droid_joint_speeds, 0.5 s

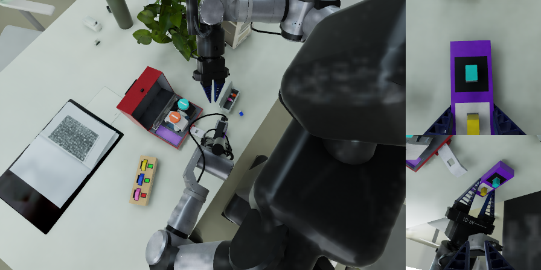R joints -57 -51 41 -83 -106 92 -16, 314 -106 203, -34 49 -80, -63 -75 -19, 18. L joints -37 38 -70 -116 31 59 81, 226 -26 27, 13 -48 -86, -96 -27 0, 40. Camera 154 190 918, 15 -22 -96, -83 -56 0

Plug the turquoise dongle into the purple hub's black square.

[0.00, 0.00, 0.01, 0.00, 0.00, 0.00, 0.00, 0.83, 0.01, 0.01, -0.01, 0.06, 0.01, -0.09, 0.04, 1.00]
